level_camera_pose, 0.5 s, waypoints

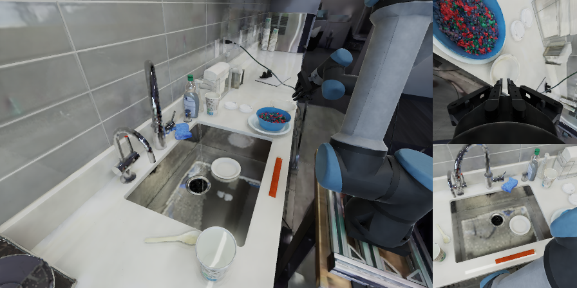R 439 392 955, -21 81 55, -29 -59 76, 13. Camera 698, 3 60 80, 100 -4 0
R610598489479581555471441576013

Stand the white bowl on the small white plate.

R611615487479581554471442576030
